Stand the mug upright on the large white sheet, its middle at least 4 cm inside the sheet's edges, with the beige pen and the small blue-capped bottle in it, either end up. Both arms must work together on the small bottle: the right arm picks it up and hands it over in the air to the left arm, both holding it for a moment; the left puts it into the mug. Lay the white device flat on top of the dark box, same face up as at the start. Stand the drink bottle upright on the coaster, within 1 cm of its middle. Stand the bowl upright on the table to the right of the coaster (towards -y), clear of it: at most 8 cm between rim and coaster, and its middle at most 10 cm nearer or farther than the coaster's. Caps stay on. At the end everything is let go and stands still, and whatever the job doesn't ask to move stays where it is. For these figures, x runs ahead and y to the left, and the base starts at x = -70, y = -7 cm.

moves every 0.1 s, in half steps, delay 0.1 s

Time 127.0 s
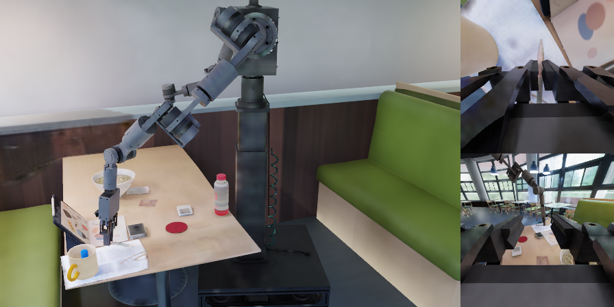C520 R411648756495510401400499505044e482616869 L383718606483599504518499598007e452585578 E500554

L470434447505504532500
L468434445505502534500
L470434457507502534500
L472434449505502532500
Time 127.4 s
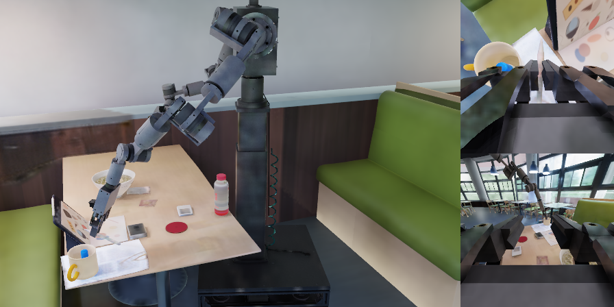C520 R411648757495510401400499505044e482616869 L376704597461592508519499598007e463578560 E500554

L470434453505502532500
L485466471503502518500
L500496490
L502504500
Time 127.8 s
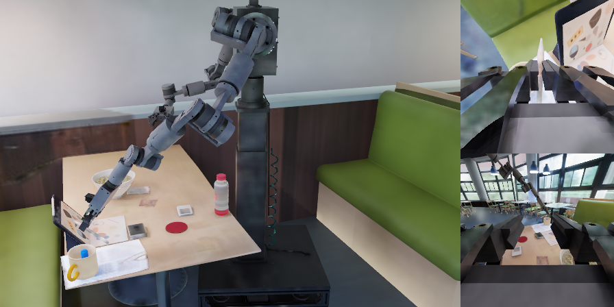C520 R411648756495510401400499505044e482616869 L371692587444582511520500598007e477578550 E500554

hold
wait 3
L494496506500500502500e504508502
L479486519504502508500e510520508
L460476534507504514500e515532515
